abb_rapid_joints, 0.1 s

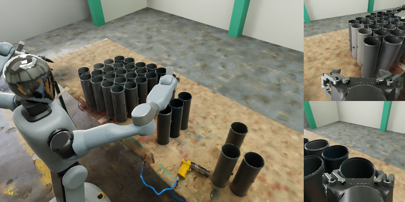R joints -135 -57 101 59 99 -23 -14, 825 -108 256, 71 51 -48, 59 -81 1, 87. L joints 145 -33 -139 -90 -51 33 80, 305 568 302, 72 -40 -56, -49 -87 -1, 103. Camera -146 -866 1080, 55 53 -64, 69 -72 0
T_ROB_R: MoveAbsJ [-135.4,-57.1,100.9,58.6,98.8,-23.0,-13.6], vmax, fine, tool0;
T_ROB_R: g_MoveTo 87.5;
T_ROB_L: MoveAbsJ [145.1,-32.6,-138.9,-90.1,-51.3,33.3,79.8], vmax, fine, tool0;
T_ROB_L: g_MoveTo 103.2;

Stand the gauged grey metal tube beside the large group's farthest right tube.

T_ROB_R: MoveAbsJ [-135.3,-57.1,101.1,58.5,98.8,-22.8,-13.7], vmax, fine, tool0;
T_ROB_R: g_MoveTo 46.3;
